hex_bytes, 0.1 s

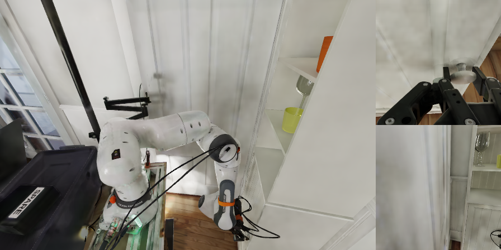R 295 983 390, 74 65 -19, -26 1 -97, 35. Camera 355, -2 53 85, 100 4 0

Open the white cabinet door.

7867FA76579F808852FF4
